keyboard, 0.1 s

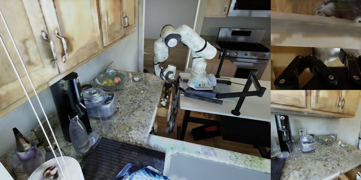R 321 893 1349, -11 99 -6, -18 -8 -98, 56. Camera 751, 0 52 86, 100 0 0

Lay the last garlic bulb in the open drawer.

> x40
